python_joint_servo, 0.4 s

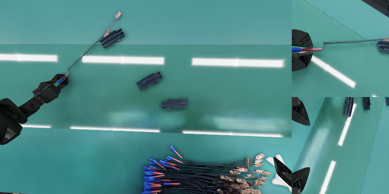R joints 26 -25 -45 -145 32 72 97, 273 -443 221, 53 23 -82, 38 -93 -1, 92. L joints 84 125 21 -72 64 -13 8, 545 465 22, 67 -10 -74, -67 -52 -53, 9. Camera 412 -5 725, 6 6 -100, 3 -100 -6
right.servo_j([0.452, -0.440, -0.790, -2.538, 0.557, 1.252, 1.699])
right.gripper.move(0.092)
left.servo_j([1.470, 2.187, 0.370, -1.262, 1.114, -0.235, 0.138])
left.gripper.move(0.009)

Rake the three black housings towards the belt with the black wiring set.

left.servo_j([1.512, 2.143, 0.332, -1.157, 0.973, -0.424, 0.071])
left.gripper.move(0.000)
